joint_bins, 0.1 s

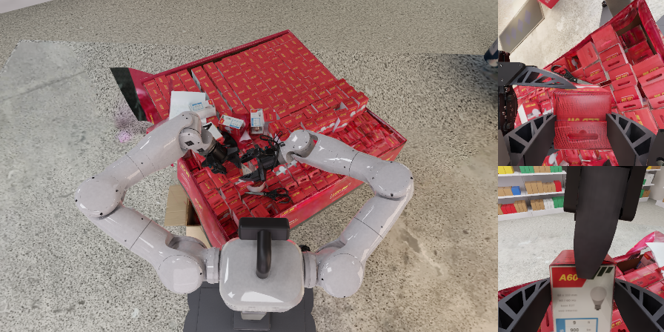R joints 29 -53 -38 -100 89 -1 44, 370 71 194, -16 86 -49, 98 18 0, 58. L joints 136 35 -146 -106 -30 -41 -61, 367 99 209, -5 -51 -86, -15 85 -50, 54. Camera -170 42 1169, 50 0 -87, 3 -100 2

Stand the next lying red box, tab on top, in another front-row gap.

128 128 128 128 128 128 128 165 128 128 128 128 128 128 128 144
